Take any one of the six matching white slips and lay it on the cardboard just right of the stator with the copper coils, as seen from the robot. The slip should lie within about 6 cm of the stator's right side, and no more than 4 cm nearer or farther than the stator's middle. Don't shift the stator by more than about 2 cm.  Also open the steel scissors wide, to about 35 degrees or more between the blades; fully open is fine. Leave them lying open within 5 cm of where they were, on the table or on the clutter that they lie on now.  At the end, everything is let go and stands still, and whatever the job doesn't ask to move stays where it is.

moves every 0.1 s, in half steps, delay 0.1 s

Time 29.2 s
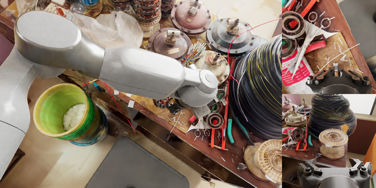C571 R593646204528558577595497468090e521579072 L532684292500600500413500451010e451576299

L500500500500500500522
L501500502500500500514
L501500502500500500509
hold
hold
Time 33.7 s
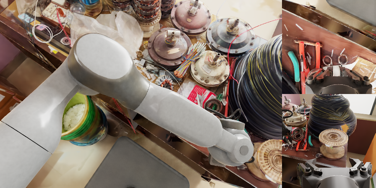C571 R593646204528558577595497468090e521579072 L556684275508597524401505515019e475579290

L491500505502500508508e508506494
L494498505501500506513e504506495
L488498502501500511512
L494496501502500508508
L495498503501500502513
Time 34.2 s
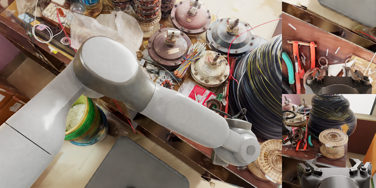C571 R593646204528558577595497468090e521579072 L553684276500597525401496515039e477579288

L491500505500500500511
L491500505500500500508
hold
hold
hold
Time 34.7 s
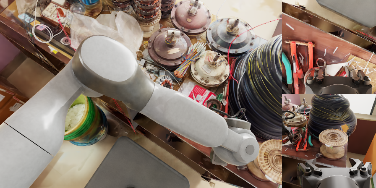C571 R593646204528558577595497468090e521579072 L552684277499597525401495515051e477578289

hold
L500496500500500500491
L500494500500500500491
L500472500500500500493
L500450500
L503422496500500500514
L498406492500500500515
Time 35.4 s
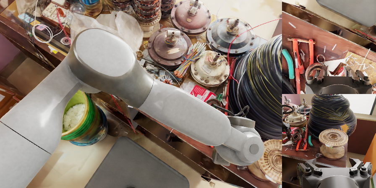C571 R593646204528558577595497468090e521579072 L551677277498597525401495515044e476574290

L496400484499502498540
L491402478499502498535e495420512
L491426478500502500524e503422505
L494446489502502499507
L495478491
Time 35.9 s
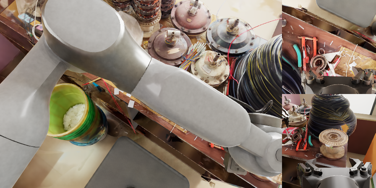C571 R593646204528558577595497468090e521579072 L549656274499597525401495515088e475559293

L497492495e502486499
Le504490498
hold
hold
hold
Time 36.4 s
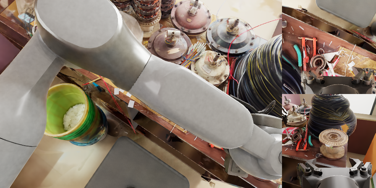C571 R593646204528558577595497468090e521579072 L549654273499597525401495515088e475556293

hold
hold
hold
hold
hold
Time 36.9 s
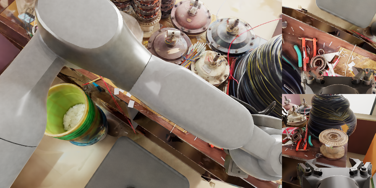C571 R593646204528558577595497468090e521579072 L549654273499597525401495515088e475556293

hold
hold
hold
hold
hold
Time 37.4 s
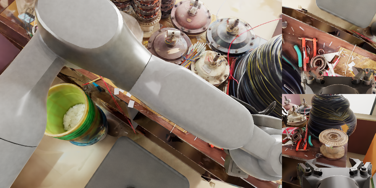C571 R593646204528558577595497468090e521579072 L549654273499597525401495515088e475556293

done
